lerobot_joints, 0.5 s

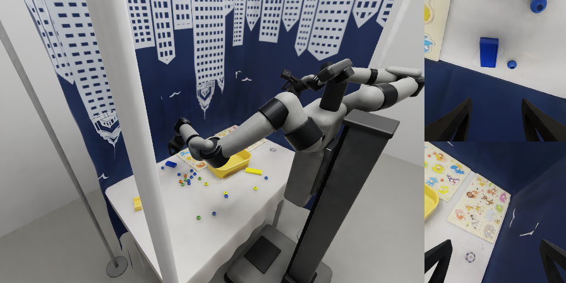R joints -139 108 -116 -143 79 48 11, 274 -247 391, 79 -1 -61, 30 -86 41, 89. L joints -40 39 -34 -84 -72 -36 -64, 591 233 121, 41 18 -89, -42 91 -1, 51. Camera -187 735 772, 59 -60 -55, -72 -70 0
{"right_j1.pos": -139.2, "right_j2.pos": 107.6, "right_j3.pos": -116.3, "right_j4.pos": -142.5, "right_j5.pos": 78.8, "right_j6.pos": 48.1, "right_j7.pos": 11.0, "right_grip.pos": 99, "left_j1.pos": -40.0, "left_j2.pos": 38.6, "left_j3.pos": -34.3, "left_j4.pos": -84.3, "left_j5.pos": -71.7, "left_j6.pos": -35.8, "left_j7.pos": -63.5, "left_grip.pos": 56}

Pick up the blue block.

{"right_j1.pos": -139.1, "right_j2.pos": 107.7, "right_j3.pos": -116.7, "right_j4.pos": -142.8, "right_j5.pos": 78.6, "right_j6.pos": 48.0, "right_j7.pos": 11.2, "right_grip.pos": 99, "left_j1.pos": -37.7, "left_j2.pos": 32.1, "left_j3.pos": -34.5, "left_j4.pos": -76.3, "left_j5.pos": -85.2, "left_j6.pos": -36.2, "left_j7.pos": -53.9, "left_grip.pos": 58}
